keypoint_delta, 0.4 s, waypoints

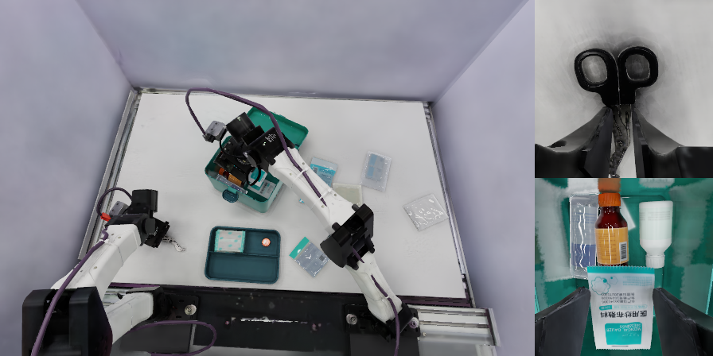R -76 726 352, -45 84 31, 49 -5 87, 55. L -336 849 168, -35 92 16, 40 -1 92, 19. Camera 866, 0 92 39, 100 0 0

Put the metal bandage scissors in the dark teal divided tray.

R510568504530515483518522466 L500501497500502491503501501
